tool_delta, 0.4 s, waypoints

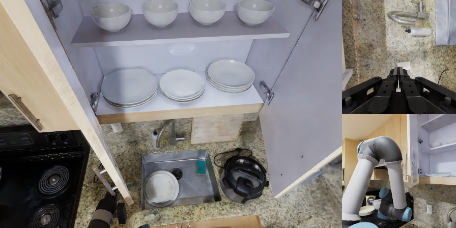R -242 830 314, 6 36 93, -1 93 -36, 2. Camera 1432, 0 75 66, 100 0 0

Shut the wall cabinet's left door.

R458453456511516506498
